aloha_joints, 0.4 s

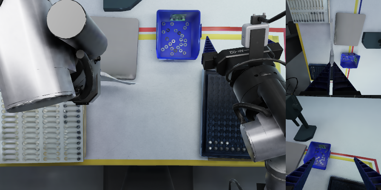R joints -13 -23 1 -137 -18 86 -75, 439 -217 225, 77 12 -62, 14 -99 -1, 103. L joints -98 56 -64 -105 103 93 -76, 343 83 316, 0 0 -100, 100 2 0, 8. Camera 288 -23 848, 2 2 -100, 0 -100 -2
[-1.707, 0.986, -1.115, -1.832, 1.789, 1.631, -1.328, 0.08, -0.221, -0.406, 0.026, -2.387, -0.322, 1.505, -1.312, 1.00]

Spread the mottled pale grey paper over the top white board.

[-1.680, 1.083, -1.144, -1.706, 1.795, 1.635, -1.098, 0.00, -0.409, -0.409, 0.026, -2.301, -0.372, 1.752, -1.250, 1.00]
